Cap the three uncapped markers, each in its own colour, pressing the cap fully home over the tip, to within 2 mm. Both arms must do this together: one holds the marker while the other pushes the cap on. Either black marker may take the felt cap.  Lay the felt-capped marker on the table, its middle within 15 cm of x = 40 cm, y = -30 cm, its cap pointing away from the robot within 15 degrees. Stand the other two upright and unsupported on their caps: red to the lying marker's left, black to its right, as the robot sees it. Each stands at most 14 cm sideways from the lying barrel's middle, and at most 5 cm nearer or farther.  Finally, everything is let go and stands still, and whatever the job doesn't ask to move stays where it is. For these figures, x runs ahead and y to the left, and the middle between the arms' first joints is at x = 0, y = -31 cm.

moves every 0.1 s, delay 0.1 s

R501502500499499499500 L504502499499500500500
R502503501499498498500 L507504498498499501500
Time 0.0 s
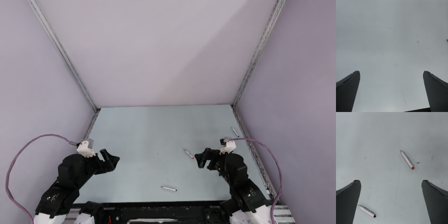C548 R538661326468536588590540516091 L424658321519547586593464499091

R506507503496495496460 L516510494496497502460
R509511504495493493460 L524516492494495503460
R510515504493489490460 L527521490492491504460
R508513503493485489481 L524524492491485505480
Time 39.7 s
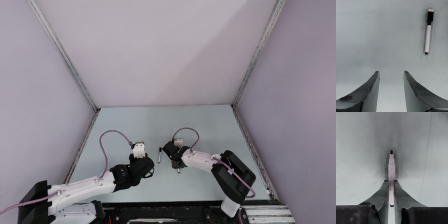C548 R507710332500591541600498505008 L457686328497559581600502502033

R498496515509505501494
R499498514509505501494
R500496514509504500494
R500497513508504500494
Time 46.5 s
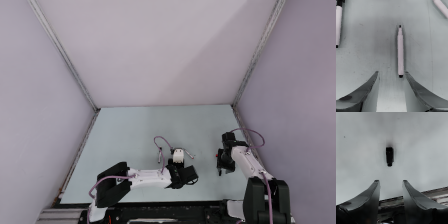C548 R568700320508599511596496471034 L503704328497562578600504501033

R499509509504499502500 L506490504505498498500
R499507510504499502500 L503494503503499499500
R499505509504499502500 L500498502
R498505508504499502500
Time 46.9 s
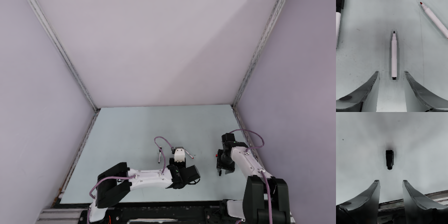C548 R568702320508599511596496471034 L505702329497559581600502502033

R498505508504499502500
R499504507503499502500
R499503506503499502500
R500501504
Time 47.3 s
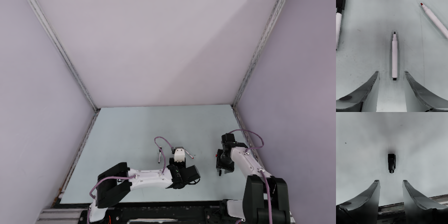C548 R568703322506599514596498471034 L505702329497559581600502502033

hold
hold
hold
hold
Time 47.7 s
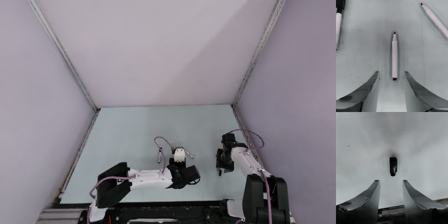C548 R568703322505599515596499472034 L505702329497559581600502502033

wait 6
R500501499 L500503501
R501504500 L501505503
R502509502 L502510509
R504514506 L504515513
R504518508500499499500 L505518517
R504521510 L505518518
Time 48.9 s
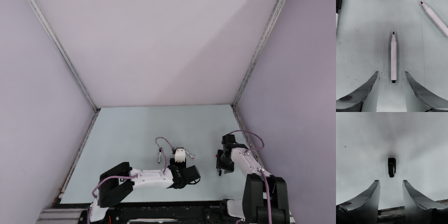C548 R569706322505599514596499471034 L505705331496558581600503502033

R503520508 L505517513
R503517508 L506514508
R502514507 L506511503
R502511507 L504510502
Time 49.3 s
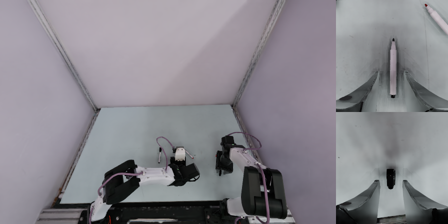C548 R569710323505599513596499472034 L506709334496558581600503503033

R501508506 L501509501
R501506505 L500508500
R501504504 L498507500
R501504502 L497507500
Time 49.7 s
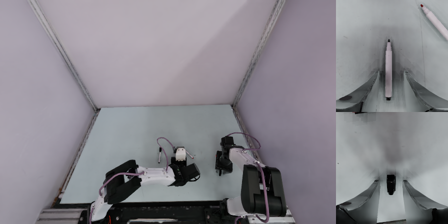C548 R569712324505599515596499472034 L507710335497557582600501503033

R501504502 L497507500
R501504502 L497507499
R501503501 L496507499
R501502501 L496506499
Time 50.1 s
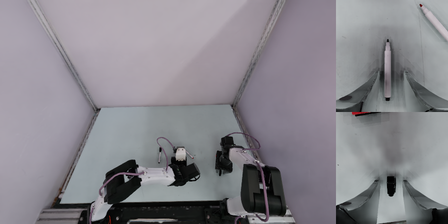C548 R569712324505599515596499472034 L507710335498558582600501502033

R500502501500500500466 L496505499499500501466
R500502501500500500466 L496505499499500502466
R500501500500500500477 L495505498498500502477
R500502499500500500490 L494505498498500503493
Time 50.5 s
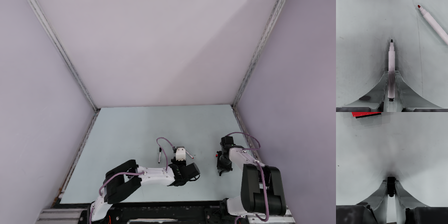C548 R569712324506599515596499473011 L508710335499557582600499502007

R500501499500500500490 L494505498498500503493
R500501499500500500490 L494505498498500503493
L494505498498500503493
L495505498498500503493
L495504498
L495504498
R500496499 L495502498
R500491499 L495500498
R500482499 L496495498
R500472499 L496489498
R497465500499500502490 L496478498
R494459504499500503490 L497468498
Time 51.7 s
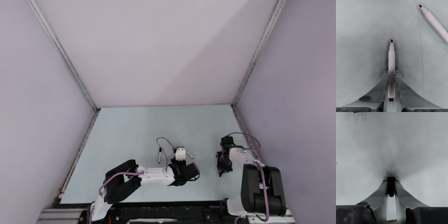C548 R569711323505599513596498473011 L507710335498558581600501502007

R484465506497500507490 L501462497498499498493
R474474503494500511490 L507456496498498493493
R460481501489500516490 L514451494496496486493
R450484500485500520490 L520447492495494480493
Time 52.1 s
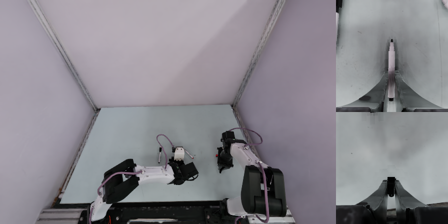C548 R567705325501599511596502473011 L501710332491564576599511502007

R458485501488501517490 L523448496498494479493
R456482501488502518490 L525445493497492475493
R453481500487503519490 L525445490494490473493
R458481501489502517490 L525449493495491475493
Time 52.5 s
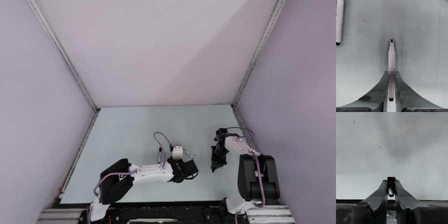C548 R555704326485599497595514473011 L501705327492573567600504508007

R453482501487502519490 L526445491494490473493
R450480500486502520490 L525443490493489472493
R457479501488502517490 L524448491495491474493
R452479502486502519490 L525445490493490473493
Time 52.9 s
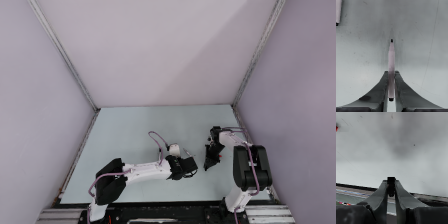C548 R545704328472595487593524472011 L502701323495581559599495516007

R450477500485503521490 L526444489492489472493
R457477501487503518490 L526447492494491474493
R452477500485502519490 L525445490493490473493
R450475500484502521490 L525443488492489472493
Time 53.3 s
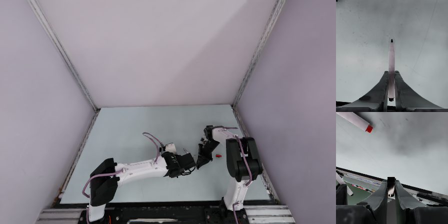C548 R535704329459588477589534469011 L503696319500588548595486526007

R456475501486502518490 L525447491494491474493
R453475500485502519490 L526444490493490473493
R455473499484503519490 L526444489493490473493
R460473500486503517490 L525447492495491475493
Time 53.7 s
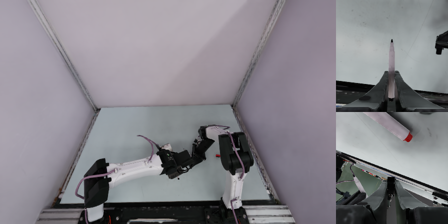C548 R523703330445577466583543464011 L504690313508593535590478539007

R462473499486503516490 L525446492495491475493
R466472497487503514490 L524447493495491475493
R472471499489502512490 L523452495497492478493
R478470495491502510490 L521455498499494480493
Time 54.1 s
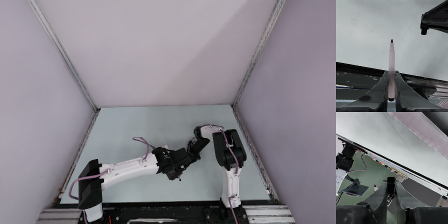C548 R515702330437567461578549460011 L506685309516595527583473548007

R483470491492502507490 L520459500501495482493
R487470488493502506490 L519462502502496484493
R488470487493501505490 L518462503503496485493
R490470486493501504490 L517463504504497485493
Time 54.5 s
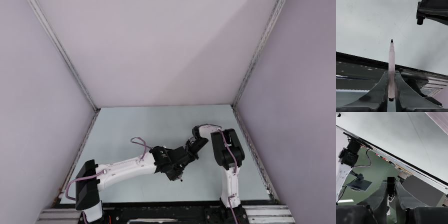C548 R513700330435564460576551459011 L507684308519596523581472552007

R491468485494501504490 L517463505505498486493
R491468485495501503490 L517463506506498486493
R492466484495502503490 L516464506507498486493
R492468487496502503490 L516465506507498487493
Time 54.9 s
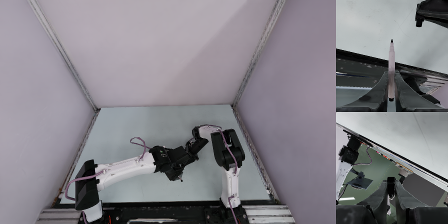C548 R513699327435563458576550458011 L507683307520596521580472553007

R492470489496502503490 L516465507507498487493
R492472492495501503490 L516469506507499488493
R492474492495501503490 L515476506506499491493
R492474492495501504490 L512486505505500494493
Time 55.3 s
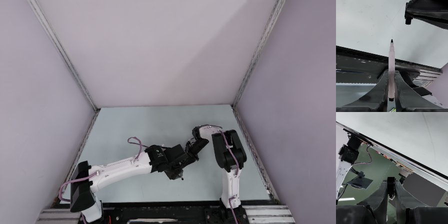C548 R513698327435563458576550458011 L509676308528593525576463553007

R491475493496501504490 L507494505503499497493
R492476494497501503490 L503500503
R495481497498501502490 L500502501
R498488499 L499503500
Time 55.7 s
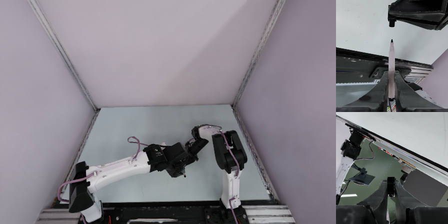C548 R511693324433560457574551456011 L511674310531591528574459553007

R500495502 L499503499
R500500502 L499503499
R501502502 L500503498
R501503502 L500502498
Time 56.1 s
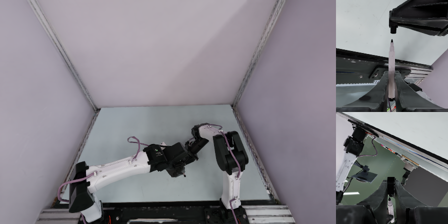C548 R511691324432559456574551455011 L511674310530591528574459553007

R501503502 L500502498
R501503502 L499502499
R501503502 L499502499
R501503501 L499502499
R501503501 L499502500
R500503500 L499502500
R500503500 L499502500
R498500499501498501490 L499502499
R496497497502497503490 L499502499
R497496496502497503490 L499502499
R497495494502497503490 L499502500
R497494493501497503490 L499502499
R498493493501498503490 L499502499
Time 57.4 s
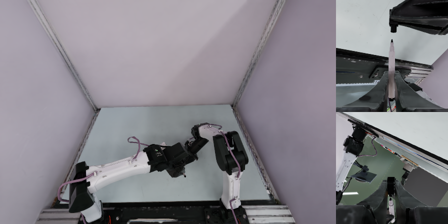C548 R510690324432560457574552456011 L511674310531591528574459553007

R498493493501498502490 L499502500
R498493493 L499502499
R498493493
R498493493
R498493494
R499494494
R500495495
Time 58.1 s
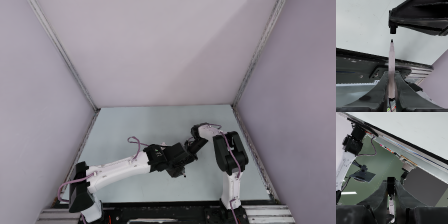C548 R510690324432560456574553458011 L511674310530591528574459553007

R500498496
R501500496
R501502497
R500502499
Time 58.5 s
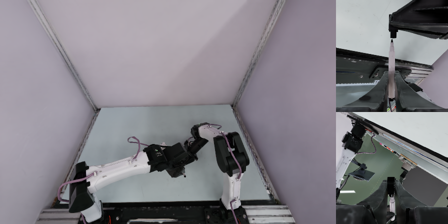C548 R510688323432559456573554458011 L511674310530591528574459553007

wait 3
R500500500
R500499499
R500498497
R500496495
R500495494
R500493494
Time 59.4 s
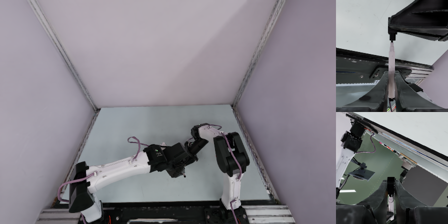C548 R510688322432558456573554458011 L511674309530591528574459553007

R500493494 L499501502501500501493
R501493494 L498503503
R501493493498501500490 L496504505501499503493
R500492493496501500490 L495506507502498503493
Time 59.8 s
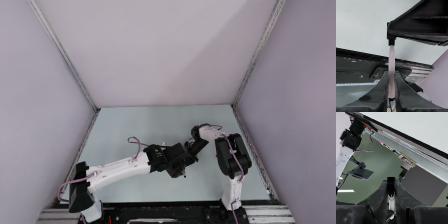C548 R510687320432559456573555459011 L511674309531591528574459553007

R500491492495501500490 L493507509502497504493
R500489490494501500490 L492508510503497505493
R500488489493501500490 L492508511503497505493
R500487488493501500490 L492509510503497505493
R500488489493501500490 L492509510503497505493
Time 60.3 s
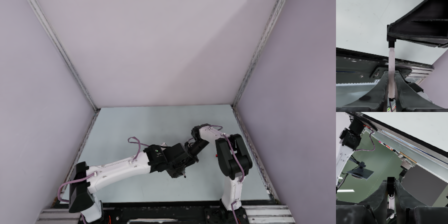C548 R510686319432558456573554459011 L511674309531591528574459553007

R500488489493501500490 L492508510503497505493
R499488490493501500490 L492509510503497505493
R499490492495501500490 L492508509503497505493
R500491493495501500490 L494506507502498504493
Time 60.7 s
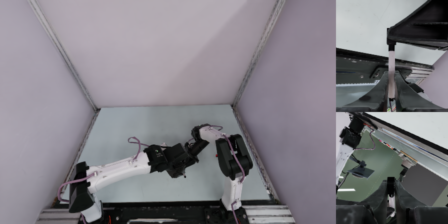C548 R510686319432558455573554459011 L511674309530591528575459553007

R500491493495501500490 L496504505501499503493
R500493495497501500490 L497502503501499502493
R500494496 L499501501500500501493
R500495497499501500490 L500500499
R500496498 L500499499500500500493
R501497499500501499490 L501499498
R500497499
R500497499
R500497499
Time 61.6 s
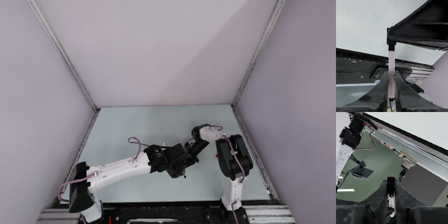C548 R510686319432558456573555459011 L511674309530591528575459552007

R500497499
R501497499
R501497499
R500497499
R500497499
R500498499
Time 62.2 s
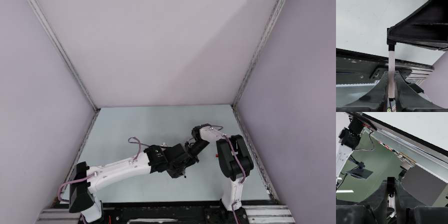C548 R510686319432559456574554460011 L511674309530591529575459552007

R500498499
R499498499
R499498499
R500498499
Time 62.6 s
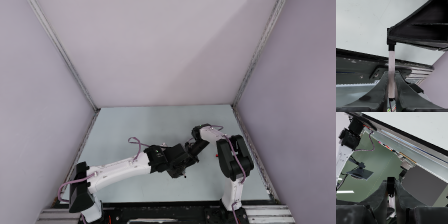C548 R510686319432559456574554459011 L511674309530591529574459552007

R500498499
R500498499
hold
hold
R500499499499500501524
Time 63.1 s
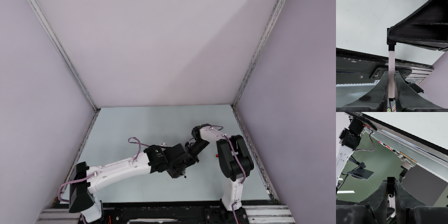C548 R510685319432559456574554459011 L511674309530591529575459552007

R499499500500500501524
R499499500500500501522
R500506504504499500500 L504496500499501497493
R501511506505499499500 L505492500500501496493
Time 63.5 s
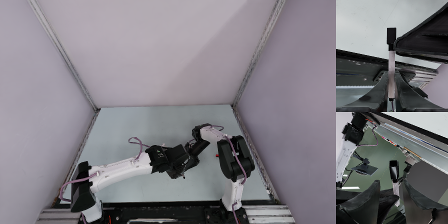C548 R510682317431556454572552455034 L510676309526592528576462553007

R501512507505499499500 L505492499500501496493
R501511506505499499500 L505492500500501496493
R502510505504499499500 L505492500500501496493
R503508504502499498500 L505492500500501496493
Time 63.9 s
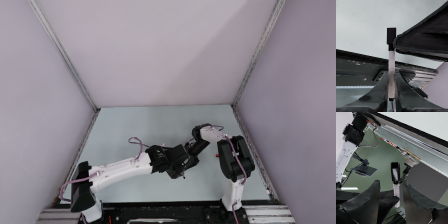C548 R510683318430557456572554457034 L510676309526592528576462553007

R508502505 L504493499500501496493
R514496507 L502493499500501497493
R521490512 L500495501498500497493
R527484516500501498500 L498497503497500498493
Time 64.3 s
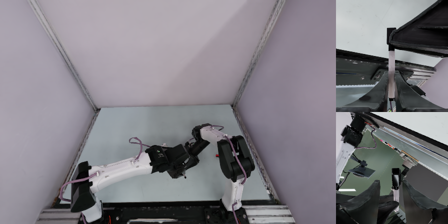C548 R511683319431558456573554458034 L511675309529592528575460553007

R529487516499504496500 L495501510494498498493
R528492511498506494500 L492506515491497498493
R528500508496509490500 L490511523485496496493
R528503509496513487500 L488516527481495495493
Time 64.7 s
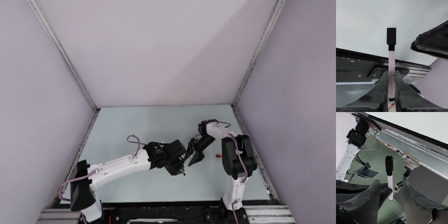C548 R518681324431560460572553454034 L510675313531592524572460558007

R531506511496517484500 L487522530477495495493
R533508511496521482500 L487529529474496496493
R534509512497522481500 L489534527471497496493
R535511514496523481500 L491530525471497494493
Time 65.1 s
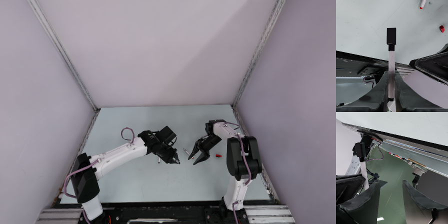C548 R526683327433567468570542442034 L504678325536593511562468571007

R535512515496523480500 L491524525471497493493
R535513515496523480500 L490520523470497492493
R536513514496524480500 L489519522470497492493
R536513514497524480500 L488521520470497493493
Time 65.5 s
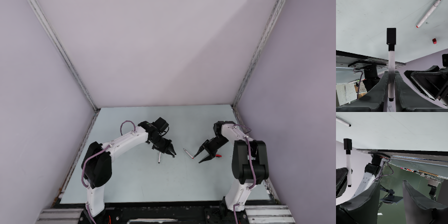C548 R534687331440577479561529426034 L500684338544590492554481582007

R537513515497524479500 L489519512473498494493
R537513515496524479500 L492516507475498495493
R537513516496524479500 L495517498480500496493
R538514515496525479500 L498520494484501497493
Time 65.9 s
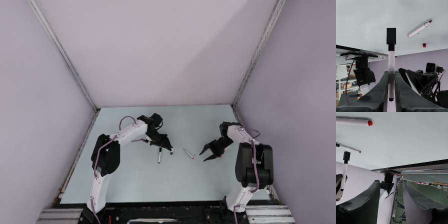C548 R544691336452587490546515413034 L497690348551583478547494588007

R539514514496526479500 L499524490487501498493
R540513514497526479500 L499526490489501499493
R541512515497526479500 L499524490491501500493
R541512515497526479500 L497525490492501501493
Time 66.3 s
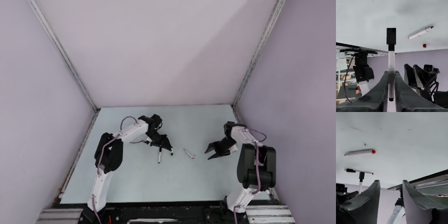C548 R552694339464593495530506405034 L497693348553581474548497588007

R542512515497526479500 L497524490492501501493
R541512514497525479500 L496522489492501501493
R533508510498520483500 L497520490492501501493
R531508510498518484500 L496518489492501501493
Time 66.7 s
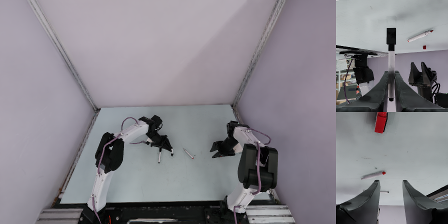C548 R560698342479598498510500401034 L497695348553581474548496588007

R529507509498516486500 L496517489491501501493
R529507509498516486500 L496517489491501502493
R525505507499512489500 L496517489491500502493
R523505507499511490500 L496515489492500502493
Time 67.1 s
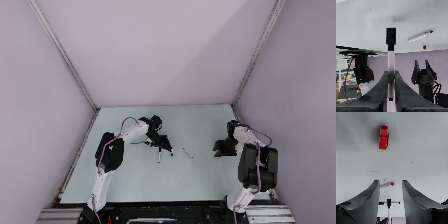C548 R565699344488599498498498400034 L497696348554580473548497588007

R522505507499510491500 L496509491494500502493
R522505507499510491500 L497504495497500502493
R520505506499509492500 L497504496498500502493
R518507505499507493500 L497504497
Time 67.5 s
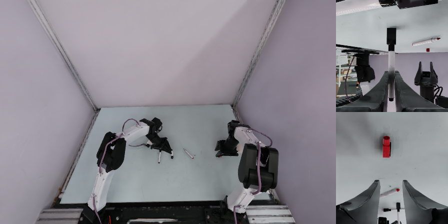C548 R568700346494600499490498400034 L497698346554578469548501588007

R516509505499506494500 L498504498
R515511504499505495500 L498503499
R514509503498505495500 L498503499
R513508501498504496500 L498503499
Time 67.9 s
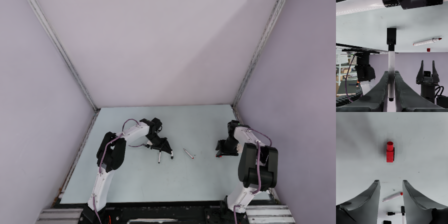C548 R569702347496600499488499401034 L497698345554578469548502588007

R512506499498503496500 L498503499
R511505500498503496500 L498503499
R511505499498503496500 L499503500
R511505499498503496500 L499503500
